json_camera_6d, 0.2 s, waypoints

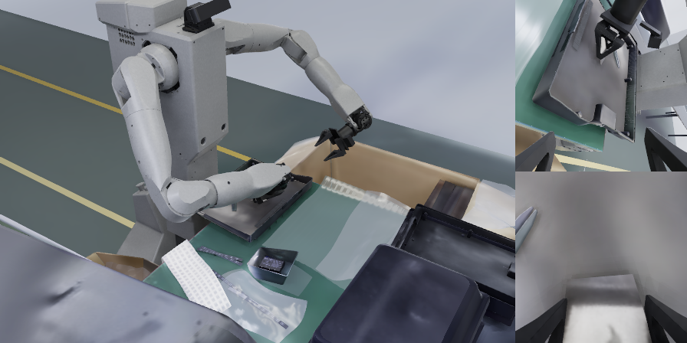R 15 98 2127, -32 41 86, 83 -31 46, 60. L 255 -78 2189, -79 60 -16, -54 -79 -30, 70. Camera 1309, 0 -83 -56
{"right": {"position": [0.015, 0.098, 2.127], "rotation": [-0.453, -0.858, 0.242, 0.834, -0.311, 0.457], "gripper": 0.060}, "left": {"position": [0.255, -0.078, 2.189], "rotation": [0.307, 0.150, -0.940, -0.537, -0.788, -0.301], "gripper": 0.070}}

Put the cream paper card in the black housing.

{"right": {"position": [0.013, 0.099, 2.132], "rotation": [-0.453, -0.858, 0.241, 0.833, -0.312, 0.457], "gripper": 0.074}, "left": {"position": [0.255, -0.078, 2.189], "rotation": [0.307, 0.150, -0.940, -0.537, -0.788, -0.301], "gripper": 0.072}}
